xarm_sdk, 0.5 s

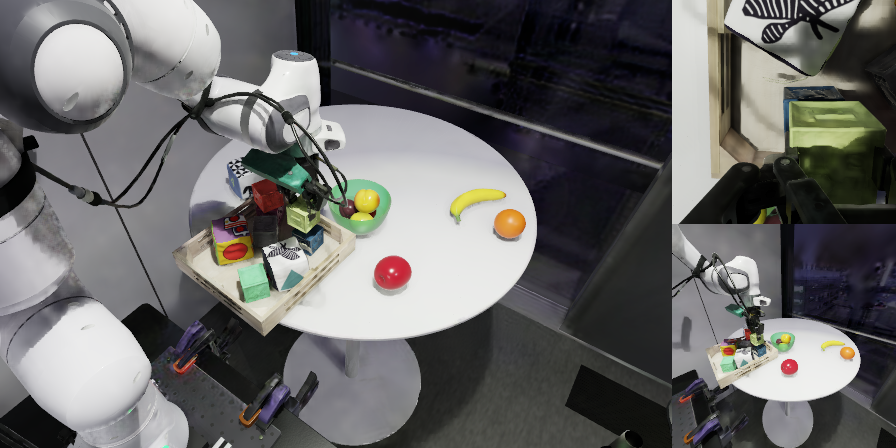R 494 47 120, -3 -1 -100, -1 100 0, 46. Camera -33 -419 773, 58 41 -70, 58 -81 0
arm.set_servo_cartesian([494.3, 47.0, 120.1, -179.7, -1.6, -179.5])
arm.set_gripper_position(445)

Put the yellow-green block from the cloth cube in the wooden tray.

arm.set_servo_cartesian([497.3, 42.3, 100.2, -180.1, 0.0, -178.0])
arm.set_gripper_position(61)
